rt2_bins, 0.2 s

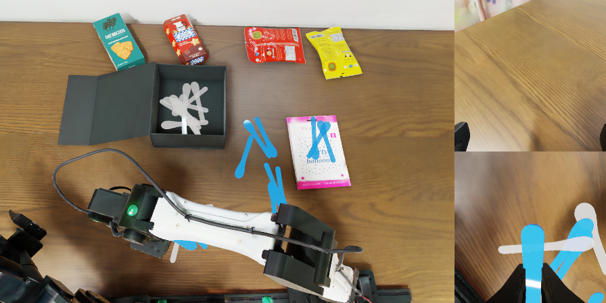R 155 116 87, -1 -2 -100, 90 -43 0, 11. L 181 430 141, 67 59 -46, 66 -75 1, 90. Camera 31 45 924, 33 -10 -94, -11 -99 7

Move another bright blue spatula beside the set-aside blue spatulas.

0 134 106 123 126 130 112 255 128 128 128 128 128 128 0
